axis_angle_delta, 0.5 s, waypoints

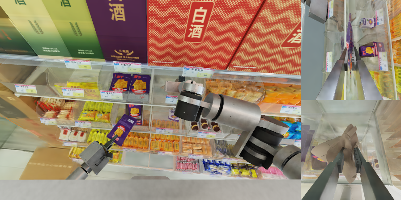R 555 -139 364, 66 -4 -75, -8 -100 -2, 15. L 325 156 284, 81 -57 -12, -14 1 -99, 6. Base. Camera 84 2 906, 59 0 -81, 0 -100 0

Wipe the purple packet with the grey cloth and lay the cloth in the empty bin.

right position: 0.1 0.1 0.4; rotation: -0.19 -0.98 0.09 2.1; gripper: 0.0
left position: 0.0 0.0 0.0; rotation: -0.03 1.00 0.09 0.2; gripper: 0.0
base: 0.0 0.0 0.0
